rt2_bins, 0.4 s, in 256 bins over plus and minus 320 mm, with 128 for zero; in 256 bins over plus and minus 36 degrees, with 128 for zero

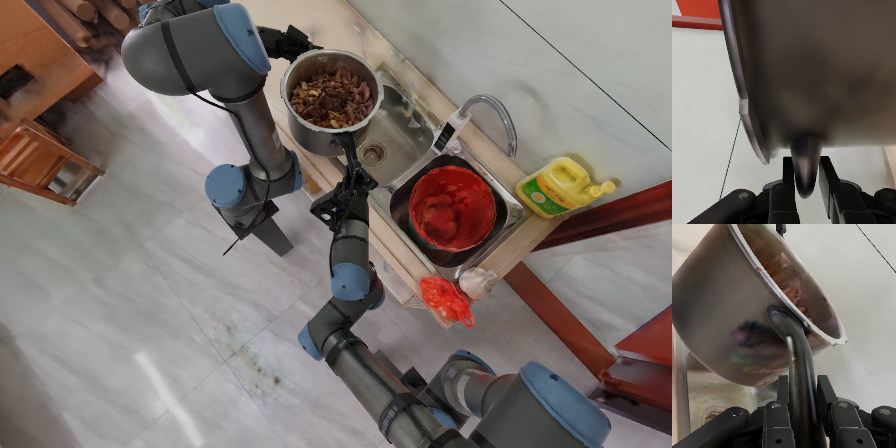R 265 183 1038, 65 68 -35, 67 -29 68, 21. L 431 516 987, 58 -82 0, -6 -5 -100, 19. Camera 27 -29 1819, 14 17 -97, 76 -65 0

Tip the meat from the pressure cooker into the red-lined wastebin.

0 125 123 131 125 132 119 254 131 119 127 123 131 117 255
